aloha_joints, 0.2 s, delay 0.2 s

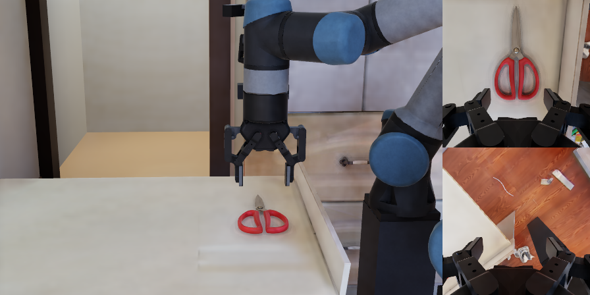R joints -205 -116 115 -89 -90 17, 334 -237 505, 0 -1 -100, -66 -75 0, 85. L joints -221 -103 126 -113 -90 51, 364 93 379, 0 0 -100, -100 4 0, 72. Camera 476 1057 706, -4 -96 -27, -100 4 0
[-3.850, -1.795, 2.195, -1.966, -1.571, 0.898, 0.85, -3.571, -2.025, 2.007, -1.559, -1.578, 0.294, 1.00]

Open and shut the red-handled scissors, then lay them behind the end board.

[-3.849, -1.812, 2.157, -1.912, -1.571, 0.900, 1.00, -3.571, -2.025, 2.007, -1.559, -1.578, 0.294, 1.00]
